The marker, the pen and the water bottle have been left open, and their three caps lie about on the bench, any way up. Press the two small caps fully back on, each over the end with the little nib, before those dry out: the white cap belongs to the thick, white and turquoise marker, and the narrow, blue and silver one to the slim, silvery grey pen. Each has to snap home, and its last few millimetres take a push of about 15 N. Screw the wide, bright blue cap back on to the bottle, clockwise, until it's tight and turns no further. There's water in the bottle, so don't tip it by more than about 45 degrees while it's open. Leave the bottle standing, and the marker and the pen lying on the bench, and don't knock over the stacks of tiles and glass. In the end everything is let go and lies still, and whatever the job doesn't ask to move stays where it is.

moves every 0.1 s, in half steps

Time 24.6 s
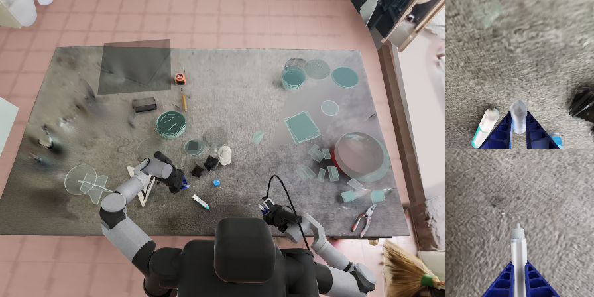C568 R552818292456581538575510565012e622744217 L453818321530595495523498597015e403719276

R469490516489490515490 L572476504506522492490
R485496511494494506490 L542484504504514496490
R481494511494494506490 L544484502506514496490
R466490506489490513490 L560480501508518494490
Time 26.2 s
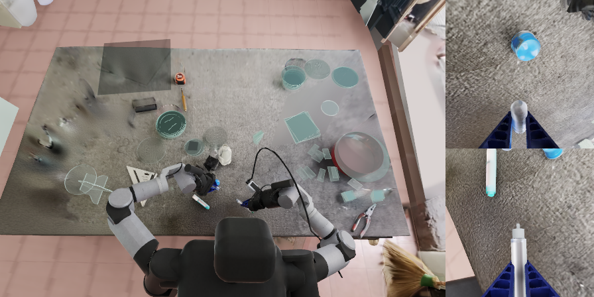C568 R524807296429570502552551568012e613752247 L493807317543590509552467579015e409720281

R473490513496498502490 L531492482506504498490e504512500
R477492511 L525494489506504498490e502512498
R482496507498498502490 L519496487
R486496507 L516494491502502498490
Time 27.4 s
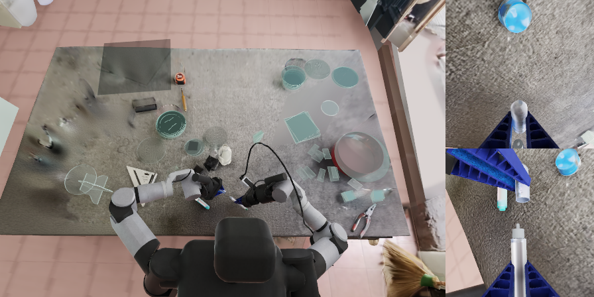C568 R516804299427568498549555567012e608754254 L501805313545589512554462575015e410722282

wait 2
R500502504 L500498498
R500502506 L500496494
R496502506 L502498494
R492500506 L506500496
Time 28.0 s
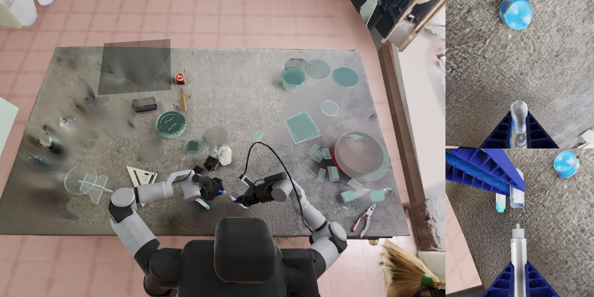C568 R516804300427568498549555568012e607754255 L501805312545589512554462575015e410722282

R488500509 L512500491
R487500511 L515500489
R490500507 L510500491
R490500507 L510500491
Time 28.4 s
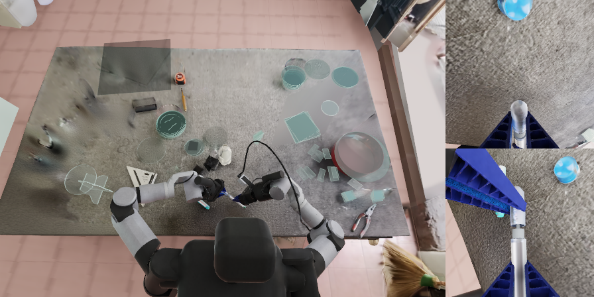C568 R514805302427568498549555568012e606755257 L504805310545589512554462575015e411722282

R486500509 L513500489
R490498507 L510500491
R488498507 L510500491
R483498511 L517498487
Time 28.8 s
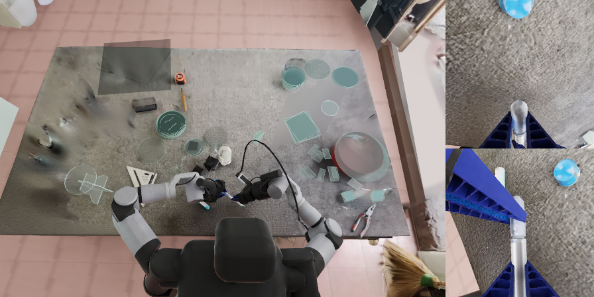C568 R512805303428569497550555567012e604755258 L504806310543589513554463576015e412723283

R485496511 L519496485
R485494513 L525494483
R479492515 L533492476500504494490
R479490513 L533490476500504494490
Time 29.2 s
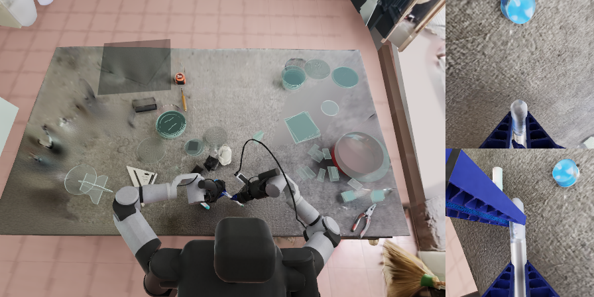C568 R511806304429570496550555567012e602755260 L504807310541590515554463576014e413723283

R500500500500500500490 L500500500500500500490
R500500500 L500500500
hold
hold
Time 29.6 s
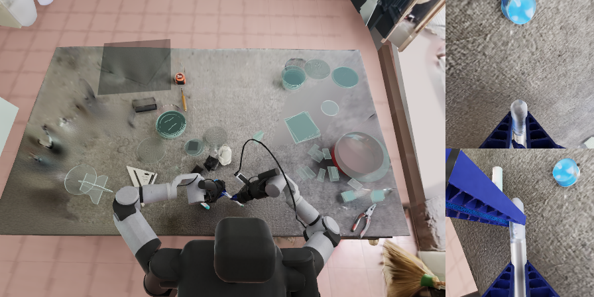C568 R511806304429570496550555567012e602755260 L504807310541590515554463576014e413723283

hold
L504498498500500500540
L502498498500500500540
L500498500500500500538
R502500498 L496498502500498502518
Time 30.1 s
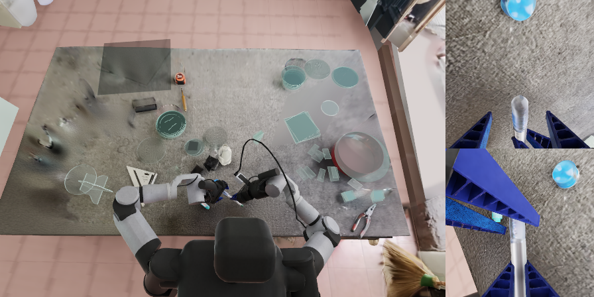C568 R511806304429570496550555567012e603755260 L504806310541590515554463576058e413722283

R516506493506502494490 L486470497500494502505
R527512489511504489490 L478442491498492502500
R527512485513504489490 L478436493498494502500
R518520495519508485490 L488452497492482504500
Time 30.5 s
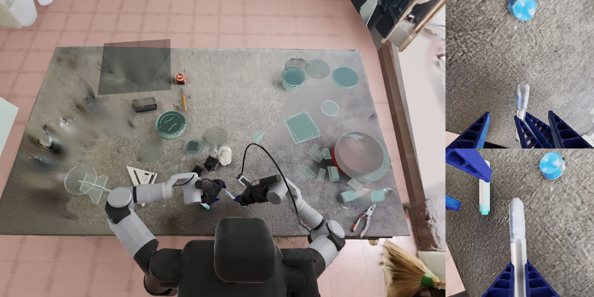C568 R516809303435575506557544569012e606755256 L500797308538591515548467581061e410717282

R510526507527510481490 L496462496488468507500
R506526506529508478490 L502466498486466507500
R506526506529508478490 L502470500486468507500e519498513
R502526504527508479490 L500478506488466507500e521504515
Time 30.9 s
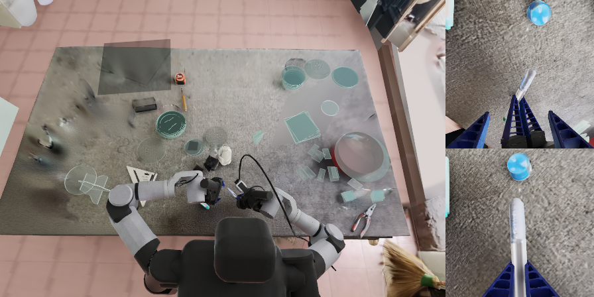C568 R519815307449581529568517571012e606758251 L500790308530594514527478594061e413714285

R504528502527510479490 L500486506488464507500
R500532498517506487490 L498490506492474506500
R495536490504502496490 L498492506496486504500
R502532500502502498490 L498496504498488502500
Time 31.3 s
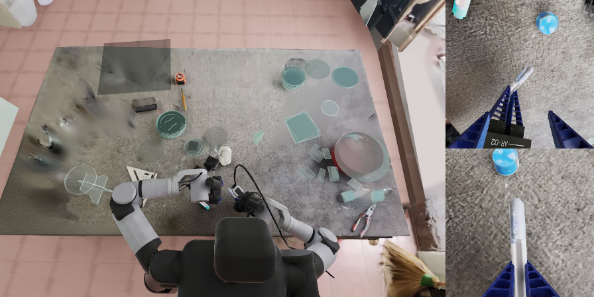C568 R519821308457581540572504570012e602762247 L499789309524596513511484598061e416714287

R502528500502502498490 L498496504498490502500
R502522498 L498496502498494502500
R502518498502500498490 L500498504498494502500
R504516500
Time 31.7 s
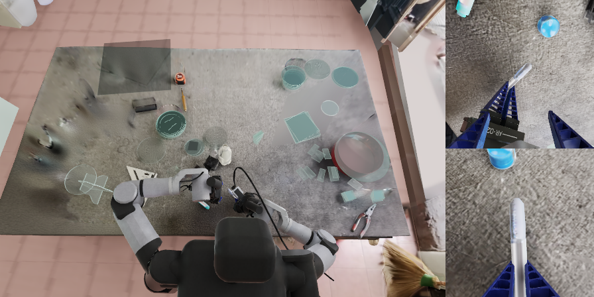C568 R519825308458581542572501569012e601764245 L500788309523597512507486599061e417714287

R502514498 L498498502500496502500
R502514500500502498490 L498498502498494502500
R502514500e489510489
R502514496 L498498502500494500500
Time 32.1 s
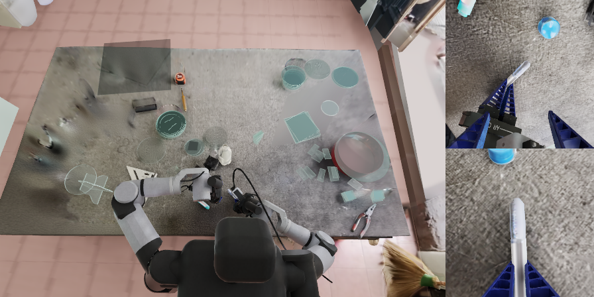C568 R519827308459581542572501569012e600765244 L499788309522597512505486599061e417713288

R504508500
R502504502
hold
hold
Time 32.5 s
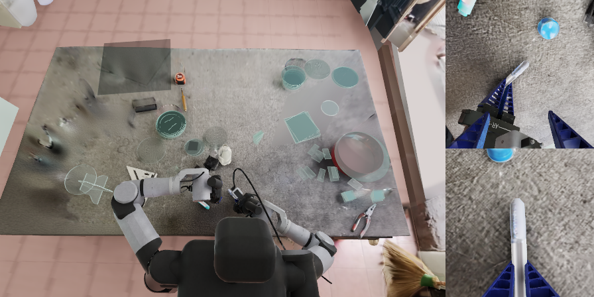C568 R519827308459581542572501569012e600765244 L499788309522597513504486599061e417713288

hold
hold
R502502500502500498540
R502500500502500498540
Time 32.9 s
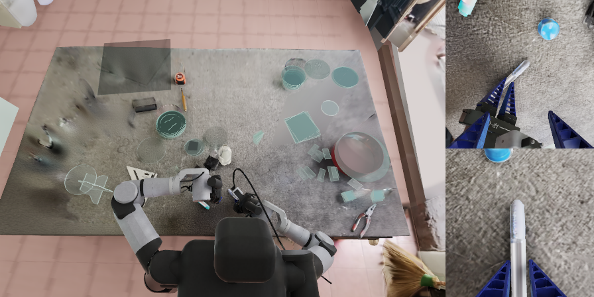C568 R520828308460581543573499569030e600765243 L499788309522597513503486599061e417713288

R500500496500500500540
R498496496500500502540 L500500500498498502500
R511470489502500504540 L498506506496486504500
R525444485504500506534 L499510512494476504500
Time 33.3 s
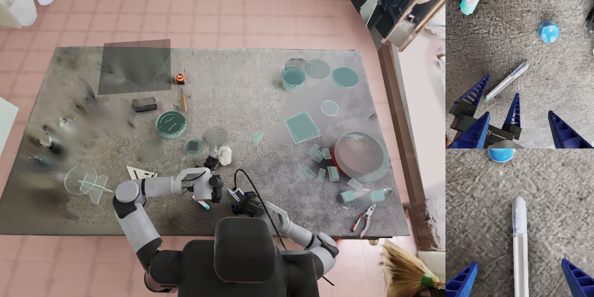C568 R521824306458580543573501569091e602764242 L499789310519597512496488599061e419714288

R523450487504500504518 L497510510494480504500
R509468514509500516506 L495512512494476504500
R500478538515500525500 L493516514492468506500
R507488550517502527500 L493518516492466506500
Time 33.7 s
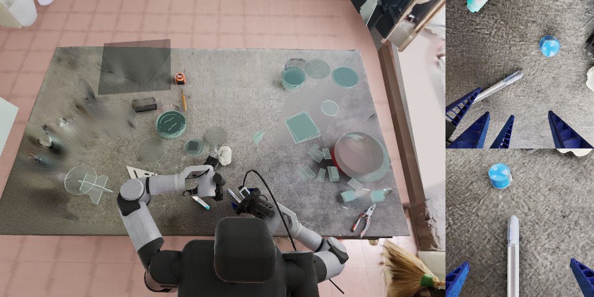C568 R522817309449572548572505569102e609760238 L498791312514598511479492597061e422715290

R504490546517500527500 L493516516492466506500
R507490550517500525500 L491520518490466507500
R505490552517500525500 L493522518490464507500
R503488558519500525500 L491530522492464506500e522530505
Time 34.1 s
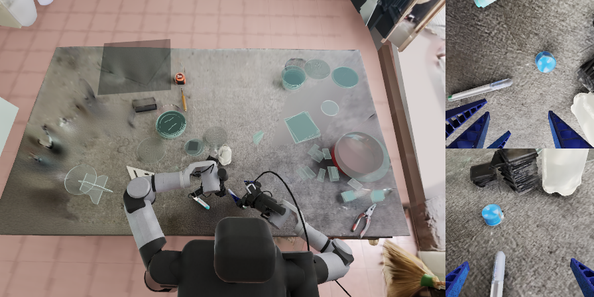C568 R521813319435552556570511571102e612756237 L497795316508599508454497589061e426717292

R501486560519500525500 L491538524494464504500e520534503
R499484564521500521500 L491542524492464502500
R497486566523498519500 L491540524492466504500
R498494542515498511500 L491528515496478504500
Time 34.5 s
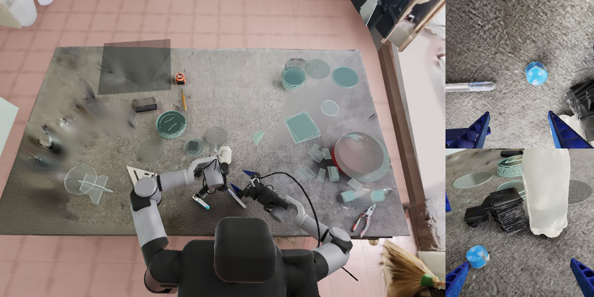C568 R520808334427528562567513573102e612753248 L496803322503600505432499573061e431723293

R500494542512498505500 L491524513496482502500
R491484553516496507500 L493528514494476502500
R491482557518494507500 L493530514494476502500
R494494530512496503500 L494518506498488502500
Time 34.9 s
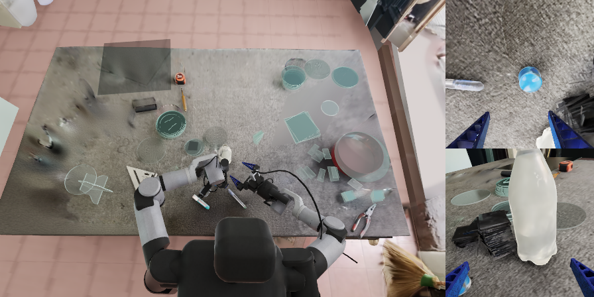C568 R519805344424517563565509575102e609751258 L495807326502600503422500563061e434725293

R495498524508498498500 L494514506498490502500
R491492524508496498500 L498516506496488502500
R493488528510496497500 L496516506496488502500
R495494522508496498500 L496514502498490502500
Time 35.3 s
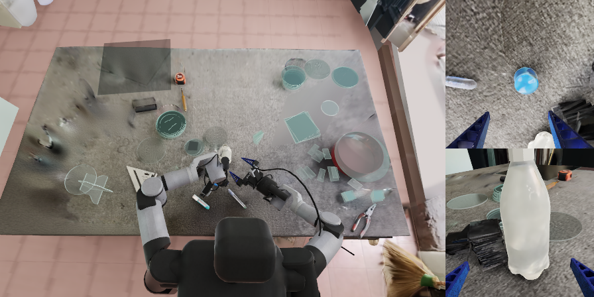C568 R518803349424514563564505577102e606750262 L494809327501600502418500557061e435726293

R495496516506496500500 L496512502498492502500
R495496512 L496510502498494500500
R494500508504498498500 L496508500
R494498508 L498508500498496500500
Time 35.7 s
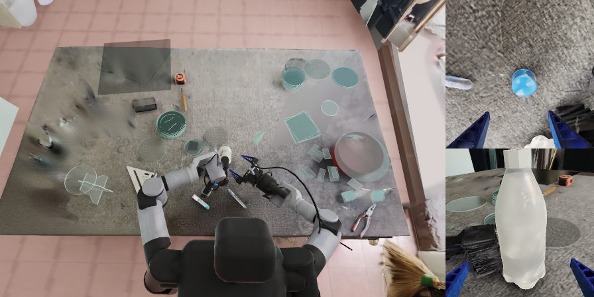C568 R517802352423512562563502578102e604750265 L494811328501600501416500554061e436727293

R496498508504498498500 L498506502498494502500
R496496508 L498506500
R496498506504498498500 L498506500498496500500
R496500504 L498504500
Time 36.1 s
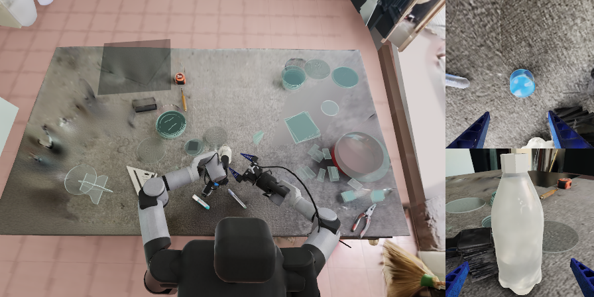C568 R517801354422511562563501578102e603750266 L493812329500600500414500551061e437728293

L500504498
hold
R498500496
R498500496
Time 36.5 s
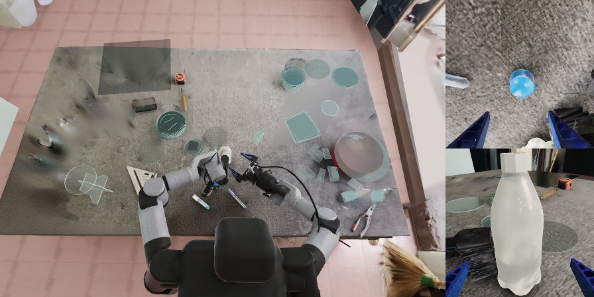C568 R517802354422511562562500578102e602750267 L493812329500600500414500551061e437728293

hold
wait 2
R477504517 L496522498
R456508534 L494542500
R450506539 L492546498
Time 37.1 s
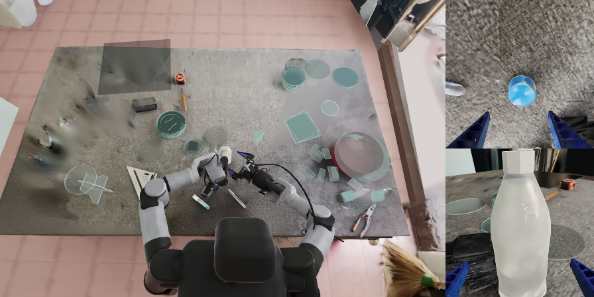C568 R511802358422511562562500579103e598751270 L493818329500600500414501550061e437730293

R475506525 L494528500
R481504519 L496522500
R479504521 L498522502
R475502519 L498524500
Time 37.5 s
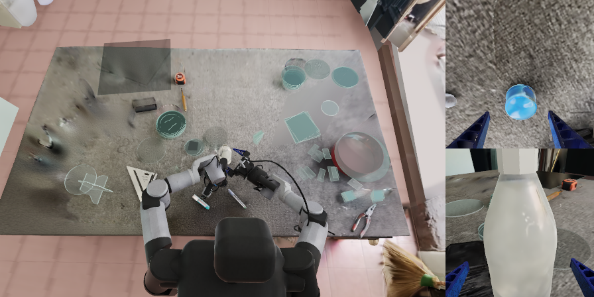C568 R506803362422511562562500578103e591752273 L493823329500600500414501550061e438733292

R483502517 L498518500
R485502513 L498514500
R489500511 L500512500
R490500509 L500510500
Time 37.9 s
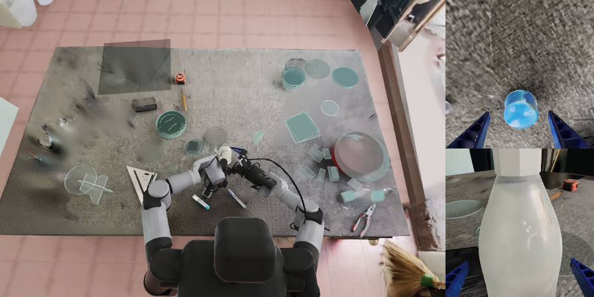C568 R503804364422511562562500578103e587752275 L493825329500600500414501550061e439734292

R492500508 L498510500
R490502509 L498508502
R492502508 L498508500
R492500508 L498508500
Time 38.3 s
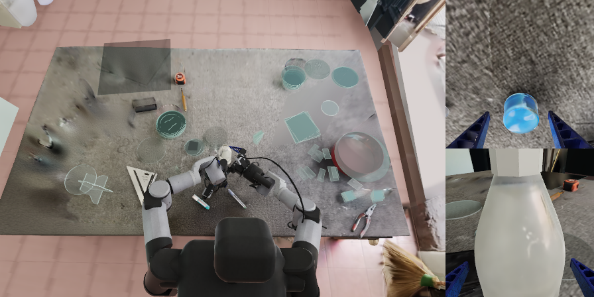C568 R501804366422511562562500578103e585753276 L493827329500600500414501550061e439735291

R494500504 L498506500
R496498502
hold
hold
hold
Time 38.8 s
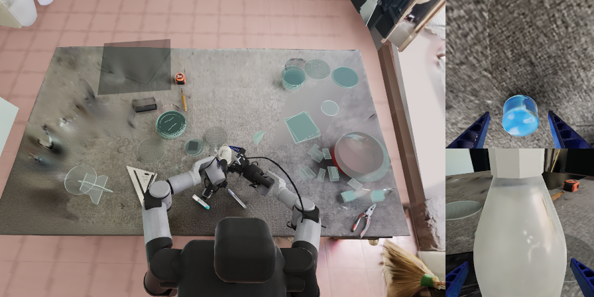C568 R501804366422511562562500578103e584753276 L493827329500600500414500550061e439735291

R500500502500500500460 L500500500500500502460
R500500500500500500460 L500500500500500500460
R500500500500500500460 L500498502500500500460
R500500500500500502460 L500498502500500500465
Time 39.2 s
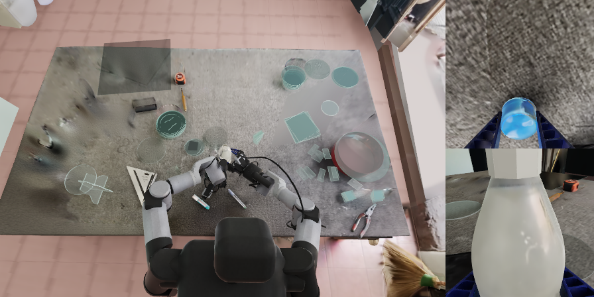C568 R501804367422511562562500578066e584753277 L492828329500600500414500550035e439735291

R500500500500500502460 L502500500500500500465
R500500498500500500460 L502500500500500500465
R500500498500500500460
R512488497 L502468500
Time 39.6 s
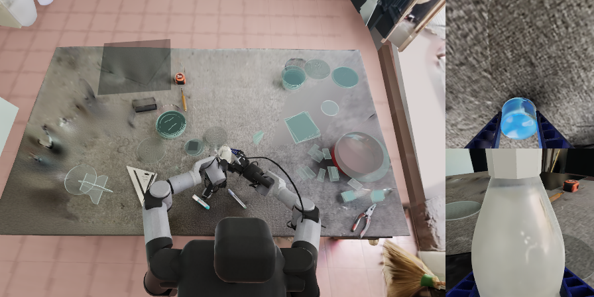C568 R501804366422511562562500578066e584753277 L493828329500600500414500551035e440735291

R522476497 L502440500500502500490
R526464501 L506426504
R519470487 L510428499500504500490
R517478475500498502490 L514428499500508500490
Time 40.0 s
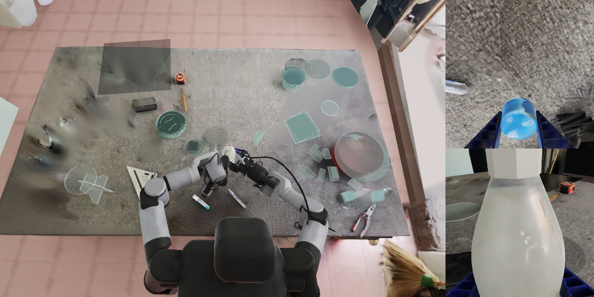C568 R506800364422512562562500578066e592750274 L494812328499600499415500552035e438728293

R516484469 L514430499498508502490
R514486469500498502490 L514430499498508502490e508478508
R510492465500496502490 L516430501500508500490e508480506
R508492464 L516430499500508500490
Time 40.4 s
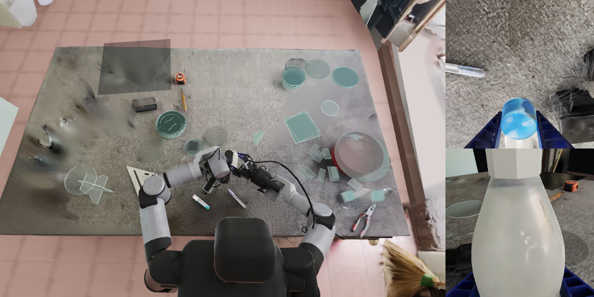C568 R509799357421512560560500580066e599749270 L496798328498600497418500557035e439722295

R508492462 L518430501498508500490
R508492462500498502490 L520430503498508500490
R510492463500496502490 L520430503500506500490
R508492466 L522432505500508500490
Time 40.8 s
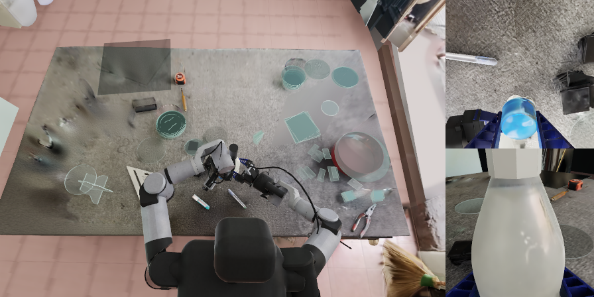C568 R511799350420512559559501581066e604749265 L500785328497600496421500561035e442716297

R506494462502496502490 L526432505500510500490
R506494462 L526432505500508500490e528446505
R502494462502494500490 L537440512502510498490e536444502
R496494462500492500490 L537450520504510500490
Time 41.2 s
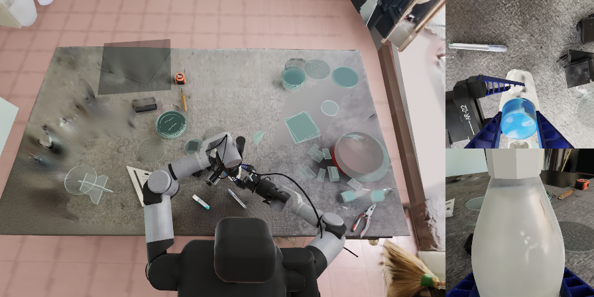C568 R513799341418512556556500583066e608749261 L507770329498600497426501568035e450706297

R496494468500494502490 L537460514502508500490
R497496476 L527472511502506498490
R497504488 L523496511
R498510498502498500490 L519512511502502498490e518488497
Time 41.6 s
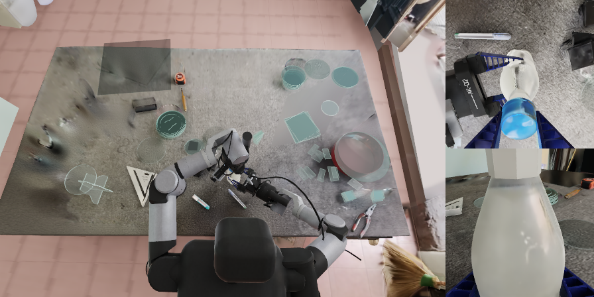C568 R512800337417512554554500584066e610749259 L513767331499600498429501571035e456703297

R498514500 L517516509e514486497
R498508502 L509514510502502502490
R498504502 L510512505
R498504502 L506510506502502500490
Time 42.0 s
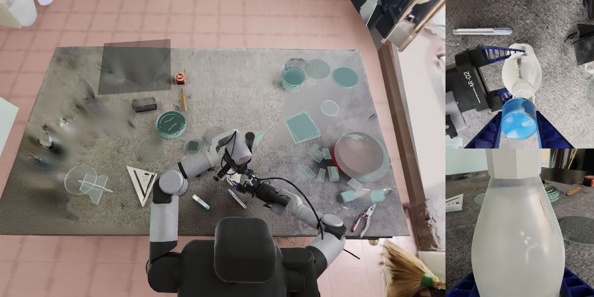C568 R512803336417512554554500584066e608750259 L516769333499600499430500572035e459702297

R498502502 L506508506
R498502502 L506510504
R498502502 L506510504
R498502502 L504510504500502500490
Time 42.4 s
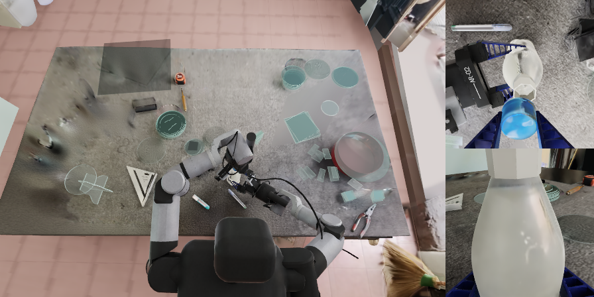C568 R512804337416512554554500584066e608751260 L517770333500600500431500572035e460702297

L502508504e500492500
L500506502e498490498
L496500504
hold
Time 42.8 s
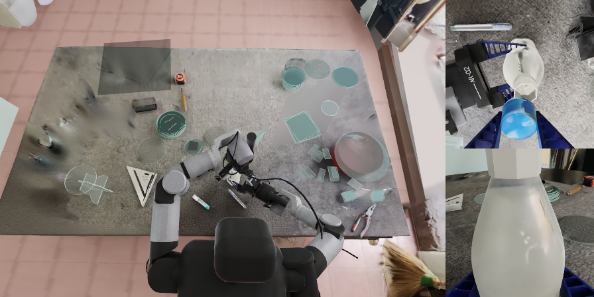C568 R512804337416511554554500584066e607751260 L517771334500600499431500573035e461701297

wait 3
L496504500
L494508500
L494510500
L494510502
